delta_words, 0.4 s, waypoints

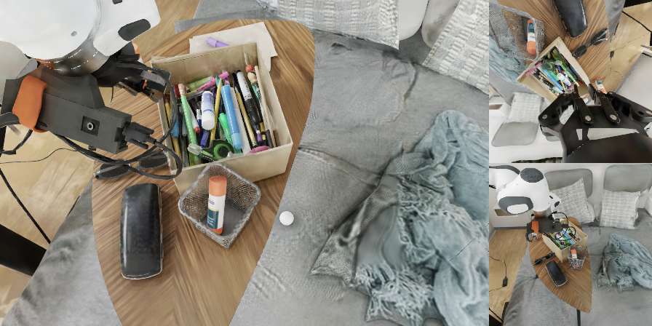R -147 462 354, 14 94 32, -94 3 35, 32. Camera 648, 0 89 45, 100 0 0

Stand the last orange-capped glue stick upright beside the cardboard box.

R right 102 down 30 near 117 tipnear 8 ccw 10 close 1
